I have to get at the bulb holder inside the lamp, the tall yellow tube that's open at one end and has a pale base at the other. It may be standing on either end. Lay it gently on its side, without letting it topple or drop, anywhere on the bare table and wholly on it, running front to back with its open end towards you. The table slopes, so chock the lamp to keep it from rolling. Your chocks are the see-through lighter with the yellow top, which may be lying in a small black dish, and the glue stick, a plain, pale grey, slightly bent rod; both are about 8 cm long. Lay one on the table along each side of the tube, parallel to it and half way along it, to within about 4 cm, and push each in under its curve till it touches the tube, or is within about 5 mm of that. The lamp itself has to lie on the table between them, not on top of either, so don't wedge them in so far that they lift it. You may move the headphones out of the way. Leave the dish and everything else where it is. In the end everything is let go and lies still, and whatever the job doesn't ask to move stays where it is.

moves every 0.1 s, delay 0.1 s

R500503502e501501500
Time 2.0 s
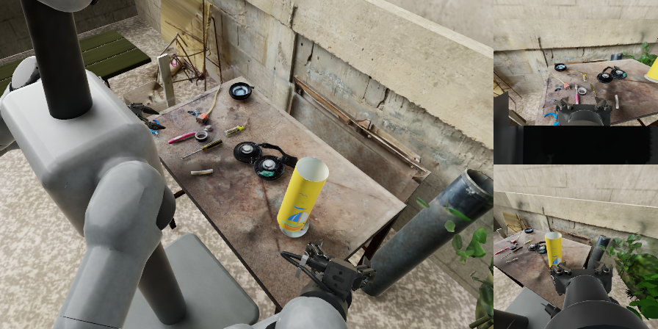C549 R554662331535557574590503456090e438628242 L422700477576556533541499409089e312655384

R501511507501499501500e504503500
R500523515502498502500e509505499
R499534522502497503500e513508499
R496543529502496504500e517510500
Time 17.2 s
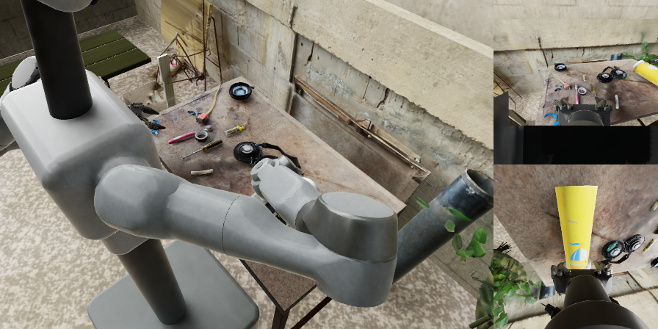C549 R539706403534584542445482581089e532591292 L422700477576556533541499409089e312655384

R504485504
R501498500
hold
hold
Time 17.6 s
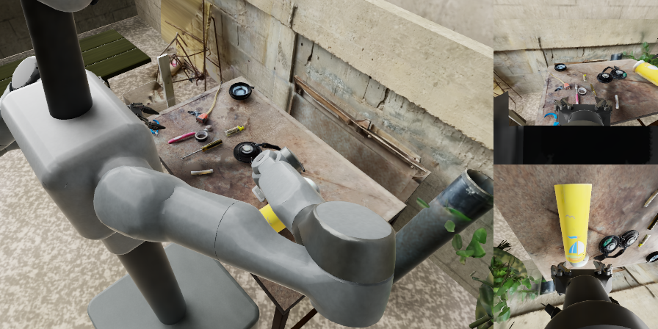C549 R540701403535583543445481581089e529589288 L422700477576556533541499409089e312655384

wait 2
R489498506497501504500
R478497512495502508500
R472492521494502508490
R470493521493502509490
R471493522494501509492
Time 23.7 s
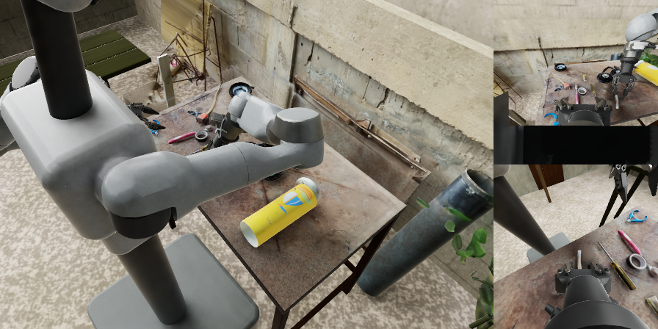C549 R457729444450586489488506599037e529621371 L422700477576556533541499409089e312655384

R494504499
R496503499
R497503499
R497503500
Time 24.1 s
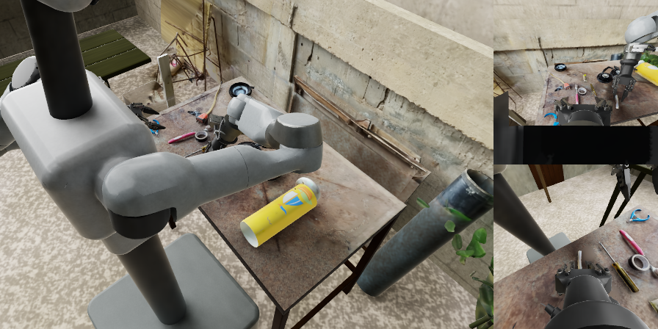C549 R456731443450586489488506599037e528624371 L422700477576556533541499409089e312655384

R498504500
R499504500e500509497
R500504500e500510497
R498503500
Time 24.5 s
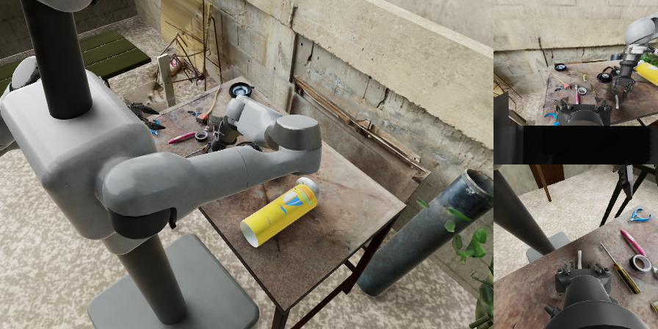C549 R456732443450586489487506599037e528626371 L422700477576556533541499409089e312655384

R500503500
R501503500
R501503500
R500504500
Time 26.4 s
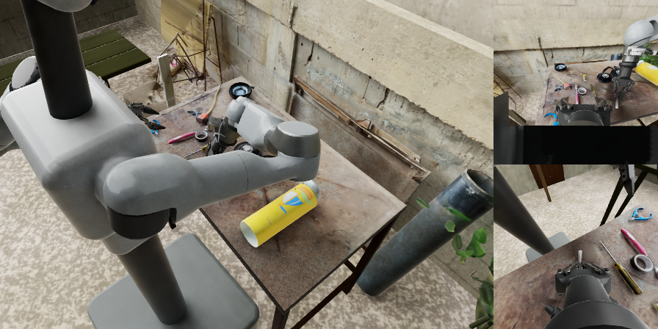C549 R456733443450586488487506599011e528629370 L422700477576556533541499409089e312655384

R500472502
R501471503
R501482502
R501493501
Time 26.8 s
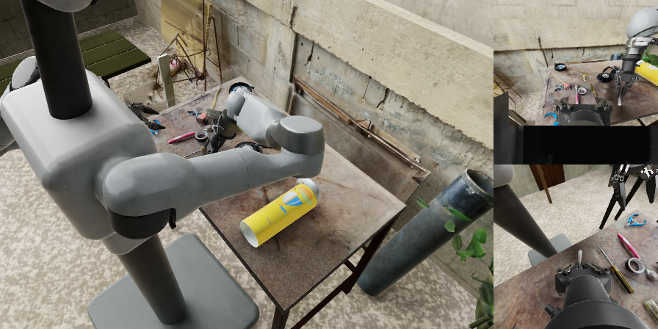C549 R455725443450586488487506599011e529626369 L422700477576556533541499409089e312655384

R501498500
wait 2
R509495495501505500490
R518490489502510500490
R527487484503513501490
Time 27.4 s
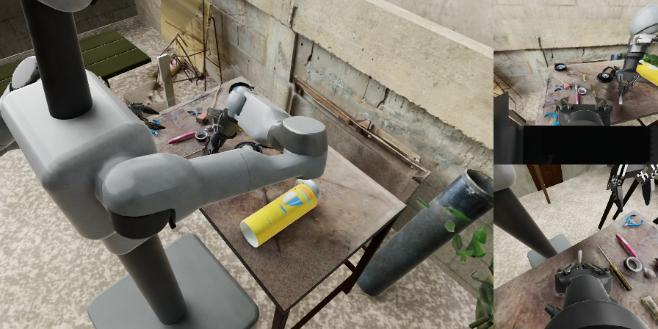C549 R457723442450586491491505599011e531624365 L422700477576556533541499409089e312655384

R530485481503515501490
R526487484503513500490
R525486484503513500490
R526485482503514501490
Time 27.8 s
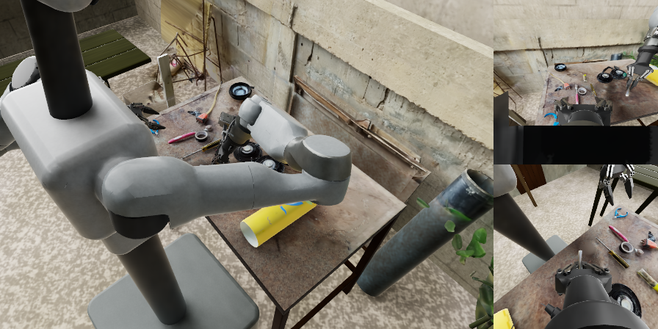C549 R467718436449586504510502599011e538622347 L422700477576556533541499409089e312655384

R526487483503512501490
R527487484503513500490
R528485483503515500490
R525487484503513501490
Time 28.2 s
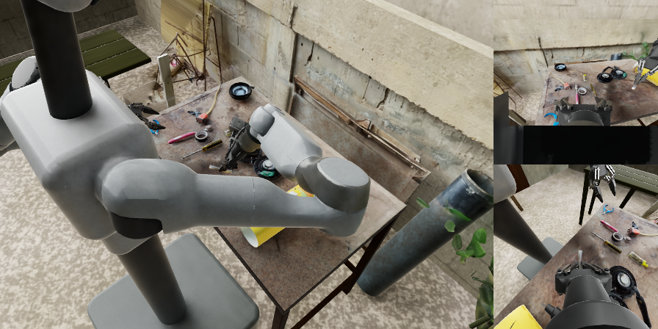C549 R477713430450585516528498596011e541620329 L422700477576556533541499409089e312655384

R526487483503513501490
R528486482503515500490
R526487484502513500490
R526487483503513500490
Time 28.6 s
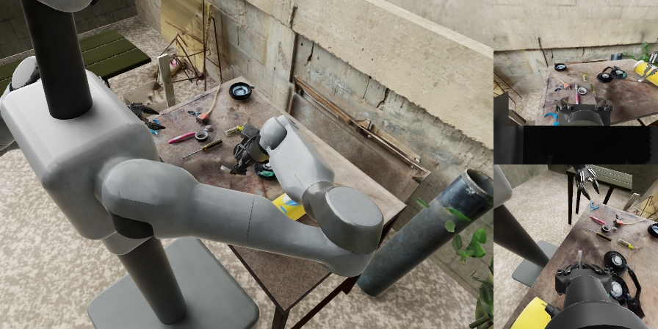C549 R487708423453584528545495589011e539618311 L422700477576556533541499409089e312655384

R528486482503515500490
R525488482502513501490
R526489483503513501490
R529489481504515500490
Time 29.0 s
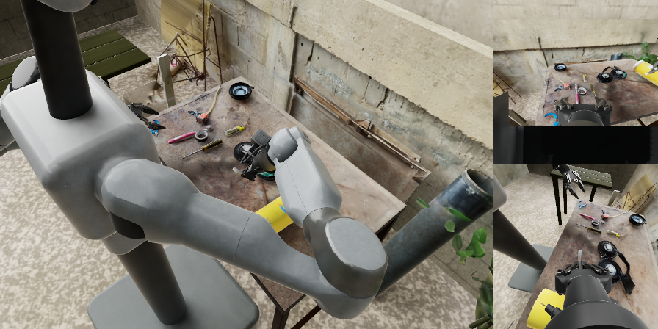C549 R497703417459582539561493579011e535616294 L422700477576556533541499409089e312655384

R525491481503514500490
R521494482502514503490
R520495483502516507490e480494468
R521496481502518508490
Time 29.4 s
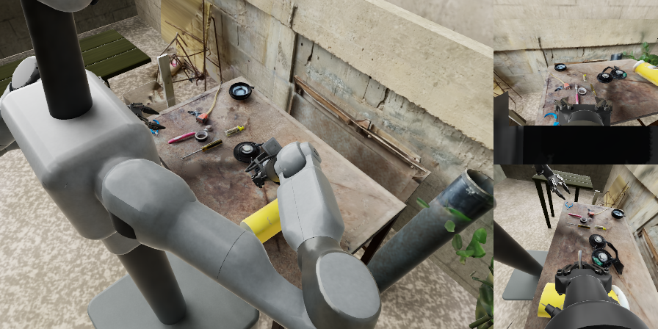C549 R506700411465579550575492565011e528615280 L422700477576556533541499409089e312655384

R521497481502518509490
R520498482502518509490
R520501481502519509490
R519501480502518509490
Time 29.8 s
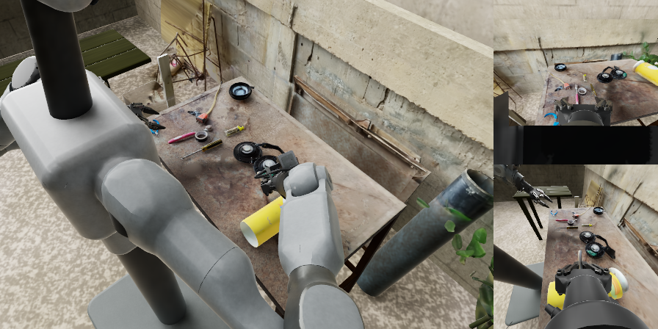C549 R514698404469573561590501544011e519613269 L422700477576556533541499409089e312655384

R518501479502518509490
R519502479502518509490
R518502479502518510490
R518502479502518509490
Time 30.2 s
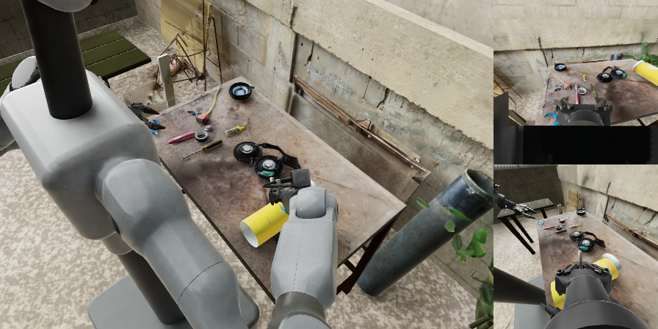C549 R521698397476567570597513521011e510611260 L422700477576556533541499409089e312655384

R519503479502518509490
R518503479502518509490
R518502480501518509490
R518502480501518509490
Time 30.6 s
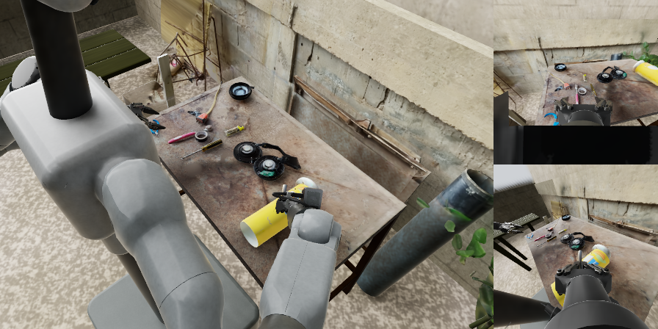C549 R528698390486562577597525497011e502609253 L422700477576556533541499409089e312655384

R517503481502517509490
R515506483502517509490
R514508484502518510490
R511512486500518509490e488503494
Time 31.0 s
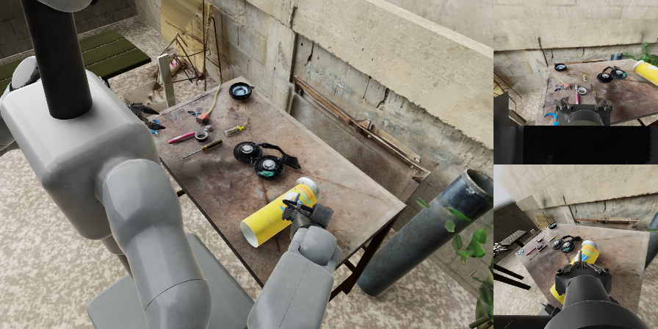C549 R535699384498559581589538475011e495608250 L422700477576556533541499409089e312655384

R509516487498517508490e492504496
R506522493494515507490
R504530496490515506490
R497532502490512506490
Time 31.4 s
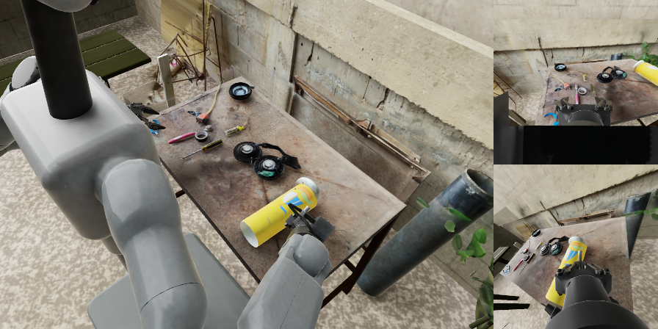C549 R540707378512564576575544451011e494609249 L422700477576556533541499409089e312655384

R492529506492509505490
R493525505494507504490
R493515504496504502490
R496513502497503502490
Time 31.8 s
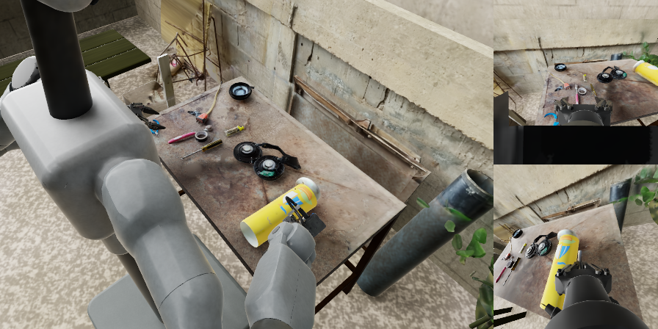C549 R539718378518573566565542436011e503610254 L422700477576556533541499409089e312655384

R497514503497504502490
R497515501496504502490
R496512502497503502490
R497509502498502502490
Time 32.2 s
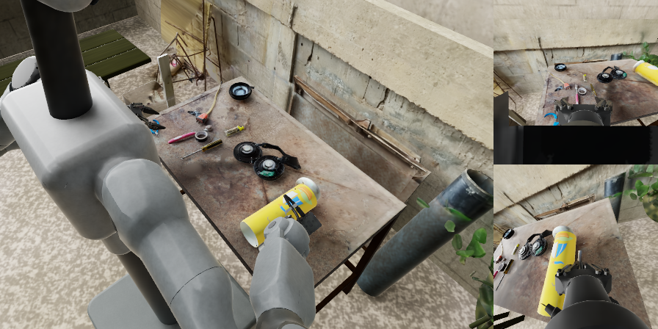C549 R539722379520576562560541431011e508611258 L422700477576556533541499409089e312655384

R498509501498502501490
R500508500498502501490
R498507500498502501490
R499507500498502501490
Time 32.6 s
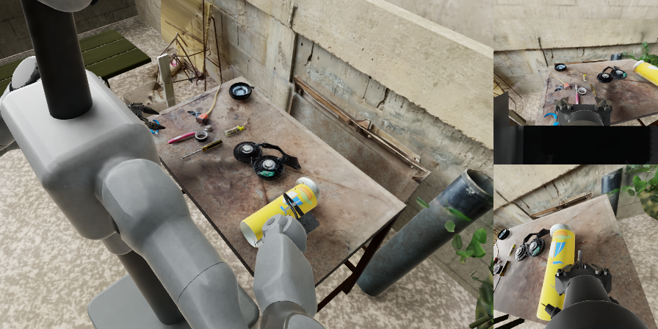C549 R538725379521578560557540428011e511611260 L422700477576556533541499409089e312655384

R498507500
R499505500499501501490
R500503499
hold
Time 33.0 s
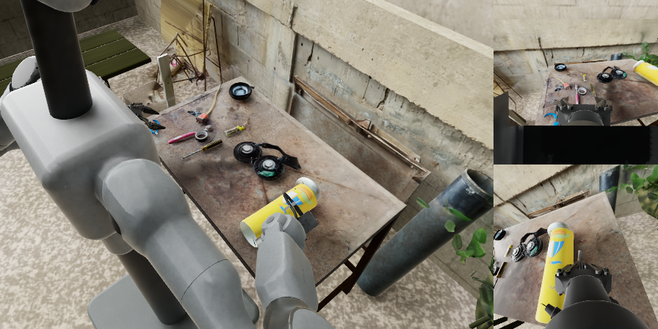C549 R538727379521579558555540427011e513612262 L422700477576556533541499409089e312655384

hold
hold
R500503499
R499505499
R498506499
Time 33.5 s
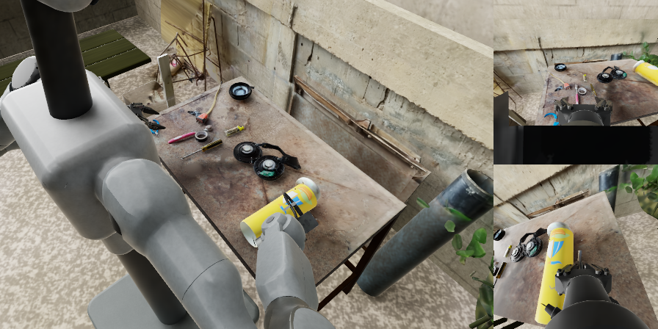C549 R538727379521579558555540426011e513612262 L422700477576556533541499409089e312655384

R498504499
R499504499
R499505499
R499506499
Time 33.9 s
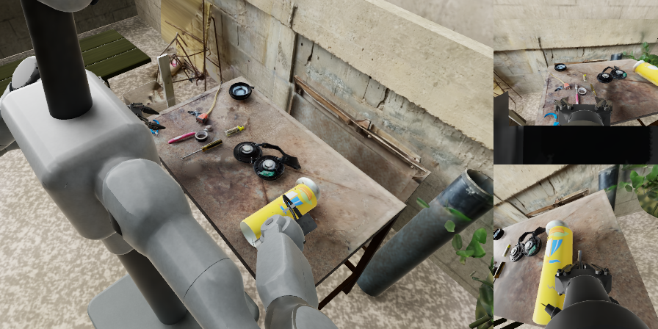C549 R537729378521579558554540426011e514612263 L422700477576556533541499409089e312655384

R499505500
R499504500
R498505500500501500490
R498506499
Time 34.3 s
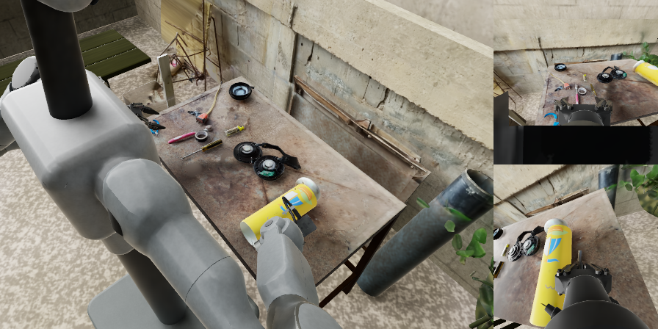C549 R537731378521579558554540426011e515612264 L422700477576556533541499409089e312655384

R498506499
R499505499
R500503500500500500514
R499501500500500500512
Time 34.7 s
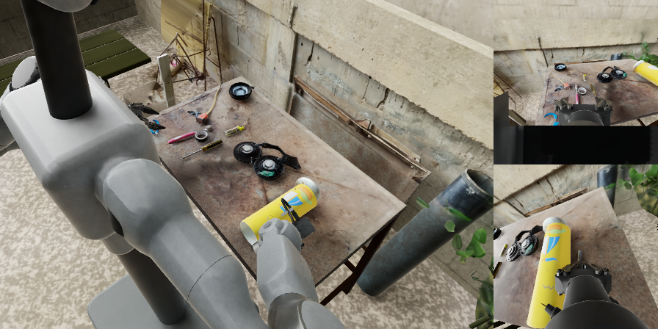C549 R537733378522579557554540425011e515612265 L422700477576556533541499409089e312655384

R500500500500499500510
hold
hold
hold
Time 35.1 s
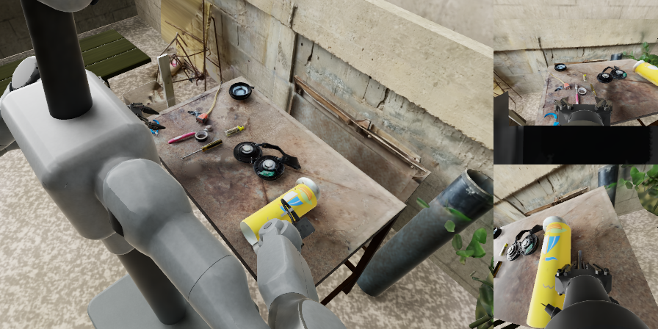C549 R537733378521579558554540426021e516612265 L422700477576556533541499409089e312655384

hold
R501498500500498499500
R501496499500496498500
R501494499501495498500
R502494500501496499500
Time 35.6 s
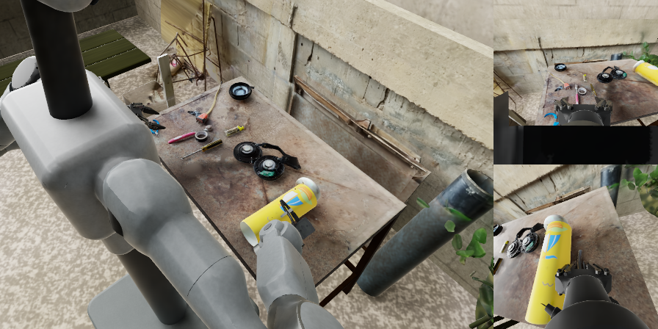C549 R536732378520579558558539428021e515612264 L422700477576556533541499409089e312655384

R503494500501496499500
R503493500501495498500
R503493499501494498500
R503494499501495498500
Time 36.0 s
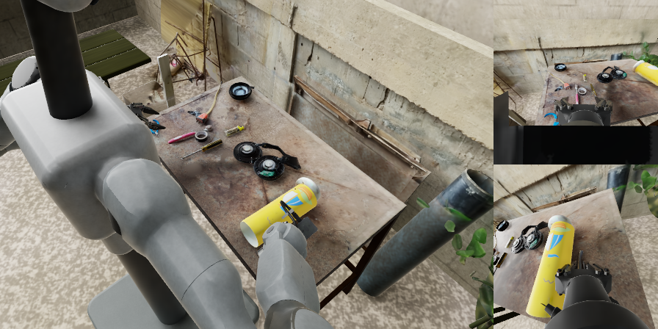C549 R536730378516578560563539433021e512611262 L422700477576556533541499409089e312655384

R505496499502491496500
R503497499503484495500
R505499495503483495507
R507499494503483495507
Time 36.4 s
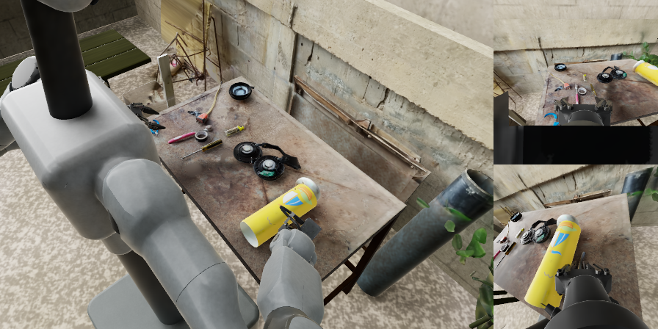C549 R537729378509575566576537447022e510611260 L422700477576556533541499409089e312655384

R506500494502483495508
R506501494502483494505
R505500496502482494506
R505501496502482495500
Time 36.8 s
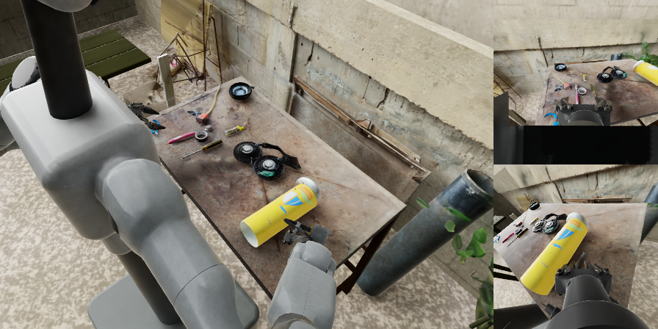C549 R538729376497572569590532471030e509611259 L422700477576556533541499409089e312655384

R506500497503482495506
R506500497503482494500
R505500497503482494506
R504500498503482495500
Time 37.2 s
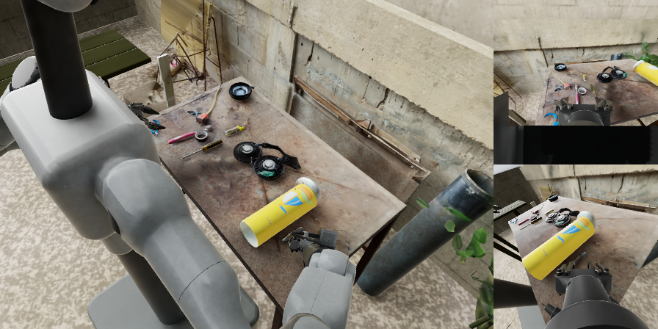C549 R539729375483570569597526497036e512611261 L422700477576556533541499409089e312655384

R505500497502482495506
R506500498502482494500
R506499500503482494506
R505500500503482495500
